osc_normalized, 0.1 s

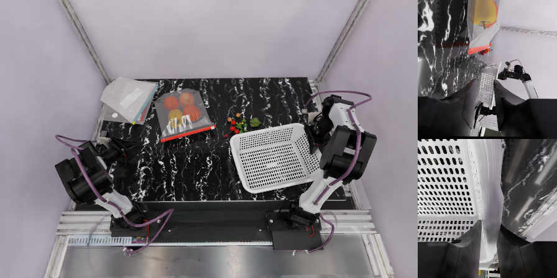R 276 -421 86, -1 4 -100, 20 -98 -4, 19. L 295 321 103, 75 -61 -24, 19 -14 97, 26. Camera -176 13 948, 51 1 -86, 0 -100 -1

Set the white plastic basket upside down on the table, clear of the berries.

[0.015, 0.003, 0.117, -0.091, -0.024, 0.007, 0.85, 0.000, 0.000, 0.000, 0.000, 0.000, 0.000, 0.41]
